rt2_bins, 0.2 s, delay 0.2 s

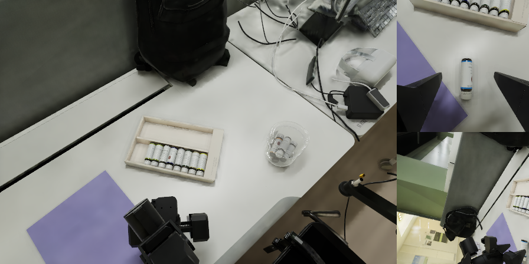R 322 -50 55, 41 -30 -86, -59 -81 0, 84. Camera 155 2 772, 39 -34 -85, -66 -75 0

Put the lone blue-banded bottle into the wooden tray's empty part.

0 128 128 118 128 128 128 43
